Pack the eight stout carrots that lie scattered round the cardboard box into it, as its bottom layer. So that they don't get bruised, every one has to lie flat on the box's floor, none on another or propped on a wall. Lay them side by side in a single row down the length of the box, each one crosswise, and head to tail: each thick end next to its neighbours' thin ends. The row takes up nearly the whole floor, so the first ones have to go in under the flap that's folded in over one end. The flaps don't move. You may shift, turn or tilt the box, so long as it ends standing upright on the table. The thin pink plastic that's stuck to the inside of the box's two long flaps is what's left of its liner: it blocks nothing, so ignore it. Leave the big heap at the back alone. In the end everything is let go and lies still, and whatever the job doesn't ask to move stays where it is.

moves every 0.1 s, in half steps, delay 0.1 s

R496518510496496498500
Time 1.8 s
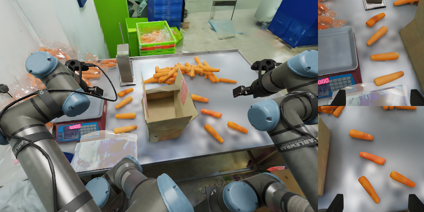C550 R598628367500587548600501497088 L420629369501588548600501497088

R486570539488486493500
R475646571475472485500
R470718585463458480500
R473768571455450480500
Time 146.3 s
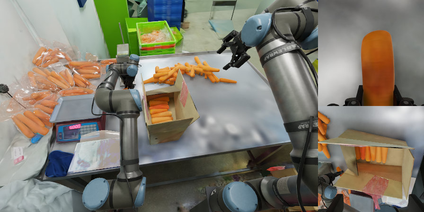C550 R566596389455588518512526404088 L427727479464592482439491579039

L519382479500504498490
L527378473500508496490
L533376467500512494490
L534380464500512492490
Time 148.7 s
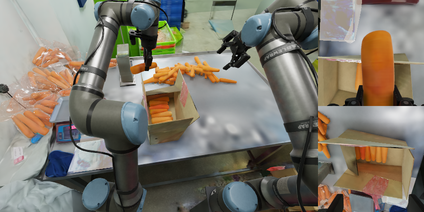C550 R566596389455588518512526404088 L484620412484598493481504598039

L546452450500508496490
L534464462500506496490
L517484483
L510496492
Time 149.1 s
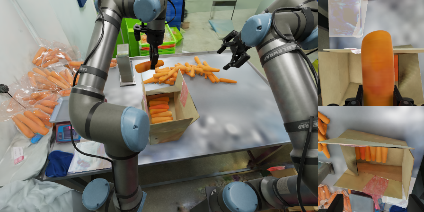C550 R566596389455588518512526404088 L492612403486599493486505599039

hold
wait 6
L504510504
L513538511498500502490
L527578521494500504490
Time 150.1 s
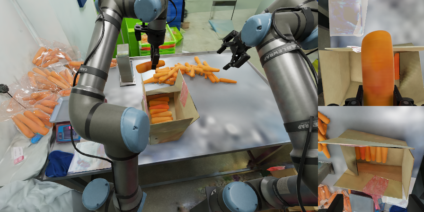C550 R566596389455588518512526404088 L493613403487599493487505599039

L539620526492500506490
L549656524490500508490
L555688514490502510490
L556714497491502512490
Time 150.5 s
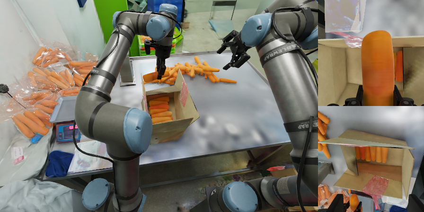C550 R566596389455588518512526404088 L501636407483598489487509599039

L551730476491502512490
L544736452489502515490
L535732430489502515490
L522722413491502514490
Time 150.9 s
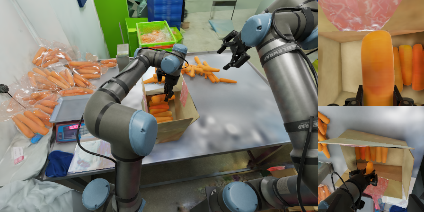C550 R566596389455588518512526404088 L510678402474595482487515598039

L510700401493502512490
L500672400493502512490
L494638408494502510490
L491602426496502508490
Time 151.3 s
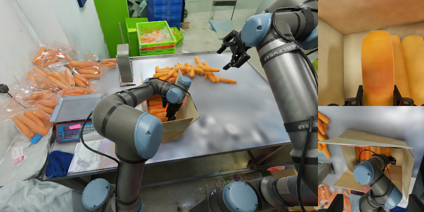C550 R566596389455588518512526404088 L512713384467592478487519597039

L492562452498502506490
L495526480
L498508496
hold
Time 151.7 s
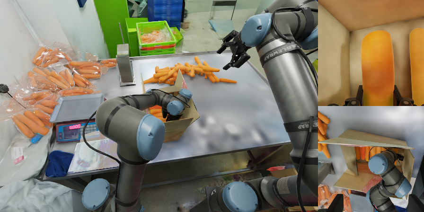C550 R566596389455588518512526404088 L511724376464590477487519597039

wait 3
L498512500
L498524500
L498526500
L500514500500500500514
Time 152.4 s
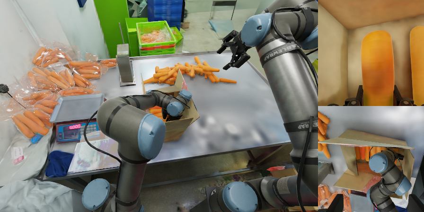C550 R566596389455588518512526404088 L511727376463590477487519597039

L500504500500500500506
L500502500500500500506
hold
hold
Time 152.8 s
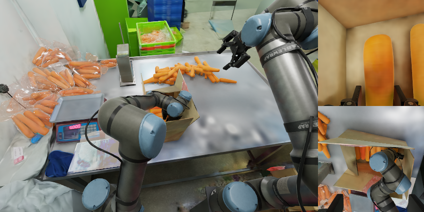C550 R566596389455588518512526404088 L511728376463590478487519597046

hold
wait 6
L498482504
L498464506
L499430512
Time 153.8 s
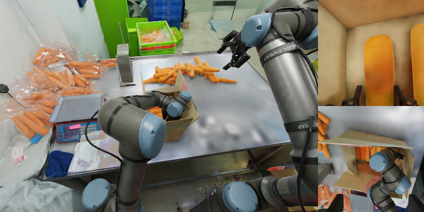C550 R566596389455588518512526404088 L510727376463590477487519597045

L499410516
L497390520508498496500
L497384518512498493500
L499378514518496491500
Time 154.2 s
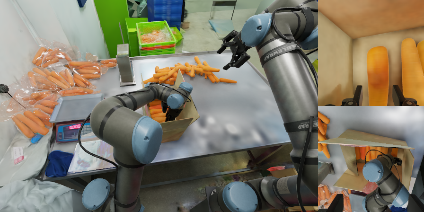C550 R566596389455588518512526404088 L510711379464591479487517598045

L501378512518496491500
L500378506520496491500
L500378504518496491500
L502380490518496491500
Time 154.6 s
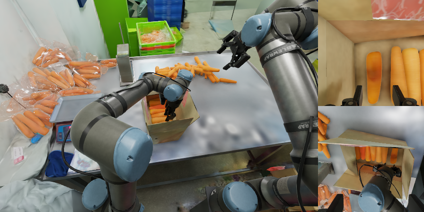C550 R566596389455588518512526404088 L510689381470595489486507599045

L503382478518496491500
L504388456520498491500
L505394444520498491500
L505404428520496491500
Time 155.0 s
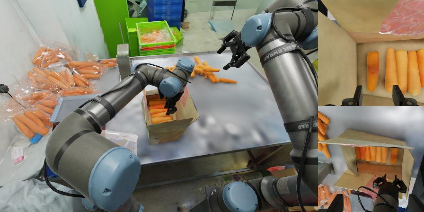C550 R566596389455588518512526404088 L510668376475597499484496599045

L504412420518496491500
L504426416516496493500
L504436420516498493500
L503454438512498495500
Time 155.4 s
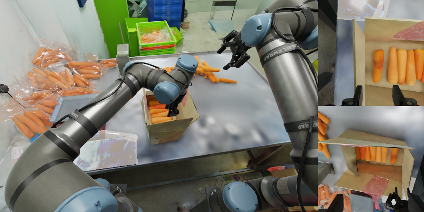C550 R566596389455588518512526404088 L511653362480597510481486597045

L502466454510500496500
L501484478
L500492490
hold
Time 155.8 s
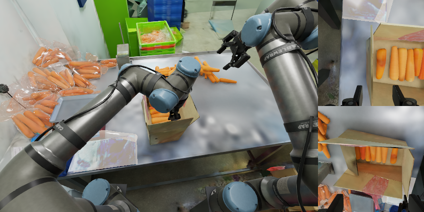C550 R566596389455588518512526404088 L512647354482597515480482596045

hold
L500510500
L500522502
L500532502
L500532502
L498534504
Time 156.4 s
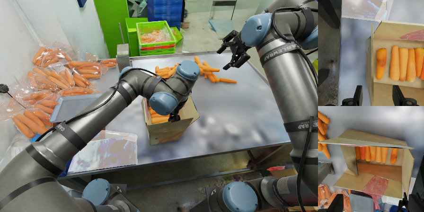C550 R566596389455588518512526404088 L512651355482597515480482596045

L498534504
L498534504
L500534502
L498522502
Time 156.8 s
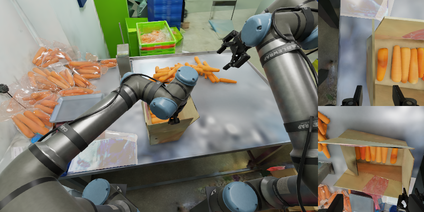C550 R566596389455588518512526404088 L512657355482597515480482596045

L498522502
L498526504
L500534504
L500534504
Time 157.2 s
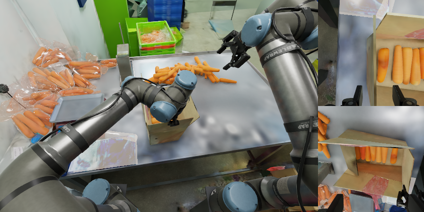C550 R566596389455588518512526404088 L512662356482597515480482596045

L500534502
L498534502
L498534502
L498534504
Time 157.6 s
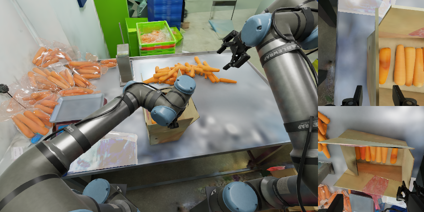C550 R566596389455588518512526404088 L512668356482597515480482596045

L500524502
L498512502500498500460
L500502500500498500460
L500502500500500500460
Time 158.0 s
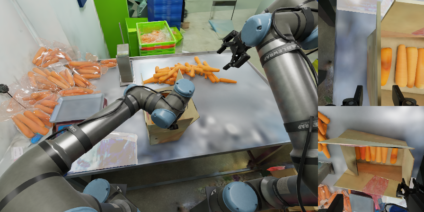C550 R566596389455588518512526404088 L512671357482597515480482596037

L500500500498500500471
L500500500498500500485
L500500498498500500495
L500500500500500500495
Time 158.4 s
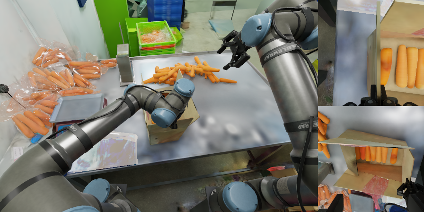C550 R566596389455588518512526404088 L511671357482597514480482596006

L500500500500500500495
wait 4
L498486508496500498495
L497472516492500498495
L494444534486500497495
L492426544480500495495
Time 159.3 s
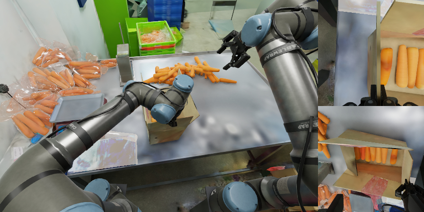C550 R566596389455588518512526404088 L511668358483598511480486597006

L487410561476500493495
L487406567472500493495
L483406577472500493495
L484410581470500493495
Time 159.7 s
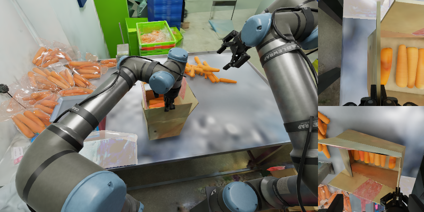C550 R566596389455588518512526404088 L509652369486599495480502598006

L484420581472500493495
L484424581474500495495
L485440569478500495495
L487452561482500497495
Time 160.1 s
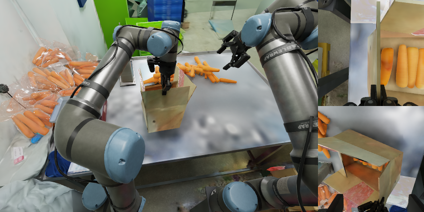C550 R566596389455588518512526404088 L506638384490597478480520596006

L492470542488500497495
L493476532490500498495
L495486520494500498495
L497488514
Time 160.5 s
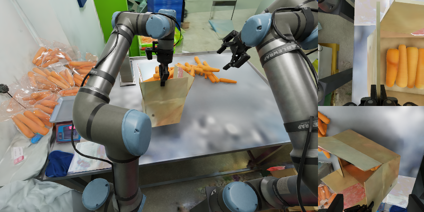C550 R566596389455588518512526404088 L504632391491595470480528594006

L498492510498500498495
L498492508
L498496504
hold
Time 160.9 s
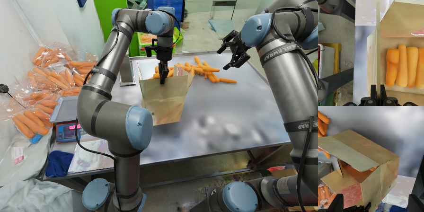C550 R566596389455588518512526404088 L504631393492594468481530593006

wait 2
L502504492
L503510482504500502495
L505514474506500502495
L507514472508500502495
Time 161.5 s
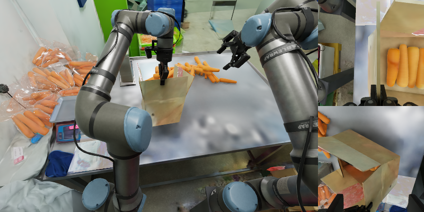C550 R566596389455588518512526404088 L504632391492595469481529594006

L507514472508500502495
L507514472508500502495
L507514472508500502495
L505510474506500502495
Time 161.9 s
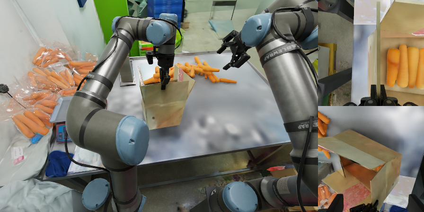C550 R566596389455588518512526404088 L505635387491596473480524595006

L507512474506500502495
L505512476506500502495
L507516474508500502495
L507516474508500502495
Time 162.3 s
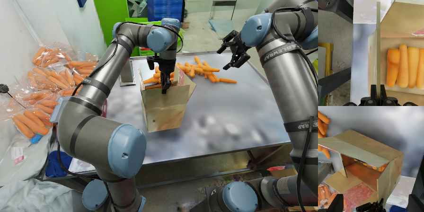C550 R566596389455588518512526404088 L506638382490597477480521596006

L507516472508500502495
L507516472508500502495
L507514472508500502495
L505512476506500500495
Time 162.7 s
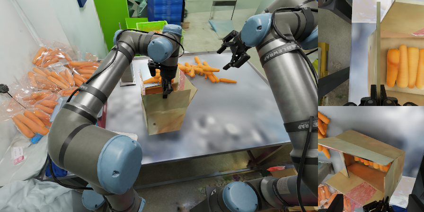C550 R566596389455588518512526404088 L507641377489598482479516597006

L505514478506500500495
L505516478506500502495
L507518476508500502495
L505518476508502502495
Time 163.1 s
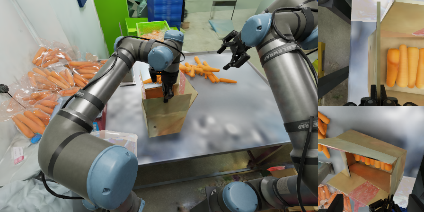C550 R566596389455588518512526404088 L508644373488598485479512597006

L505520474508502502495
L507518474508500502495
L507518474508500502495
L505514480506500502495
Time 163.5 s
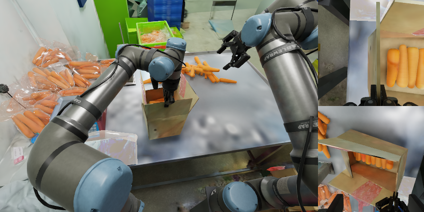C550 R566596389455588518512526404088 L509648368487599490479507598006

L505518482506500502495
L505522482508500502495
L505526482510500502495
L503526484510500502495
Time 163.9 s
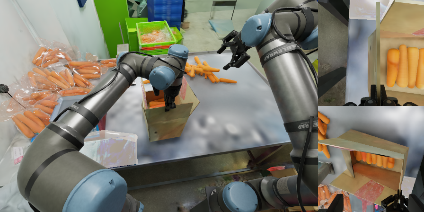C550 R566596389455588518512526404088 L510652365486599494479503598006

L503524484508500502495
L503524482508500502495
L503524482508500502495
L503522486508500502495
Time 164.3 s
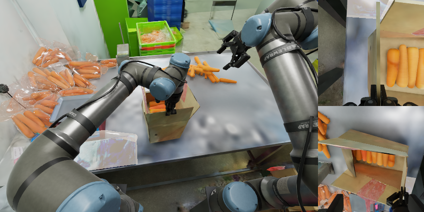C550 R566596389455588518512526404088 L510657361485599499479497598006

L504524490508500502495
L504526492510500502495
L502530490510500502495
L502528490510500502495
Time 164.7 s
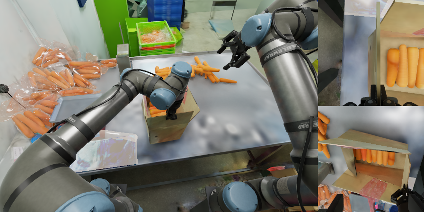C550 R566596389455588518512526404088 L511662359484599505479492598006

L502528490508500502495
L502528490508500504495
L502530490510500504495
L502526492508500502495
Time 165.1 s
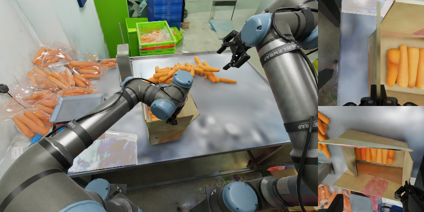C550 R566596389455588518512526404088 L511667357483598510479487597006

L502520494508500500495
L502514496
L502508496504500502530
L502502500502500502530
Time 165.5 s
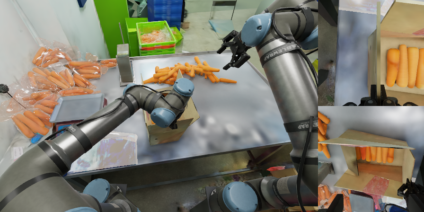C550 R566596389455588518512526404088 L511671356483598514479483596006

L500500500502500502530
L500500500500500500518
L500500500500500500506
hold
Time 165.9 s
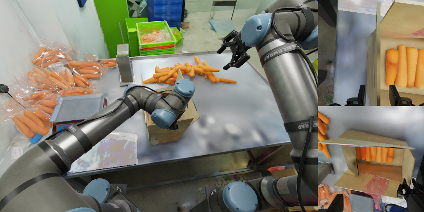C550 R566596389455588518512526404088 L512671356482597515480482596036

hold
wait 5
L502470494500500500540
L501440488500500500540
L503416484500500500540
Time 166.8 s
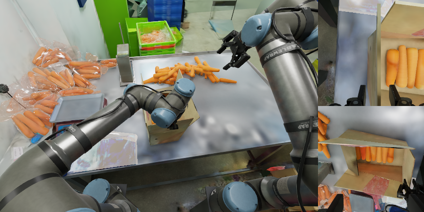C550 R566596389455588518512526404088 L511668355482597514480482596042

L503418484500500500540
L503418512502504496529
L502420542502508494517
L501420562502510492505
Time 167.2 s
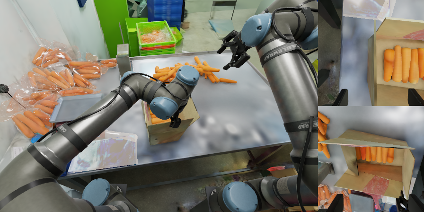C550 R566596389455588518512526404088 L512653355483597515481482596085

L503422562500508492500
L503422562500508492500
L503420562500508492500
L502450540502506496500
